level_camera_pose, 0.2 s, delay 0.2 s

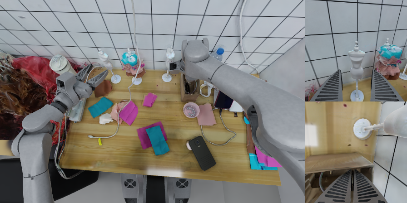R 183 714 398, 17 96 21, 2 -22 98, 3. L -278 583 381, 35 34 87, 93 0 -37, 79. Base. Camera 788, -3 94 34, 100 3 0
R546679350517596521502478598003 L430646345535534587593500463079 B500500500

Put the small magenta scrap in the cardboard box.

R546680350517596521502478598015 L430646345535534587593500463080
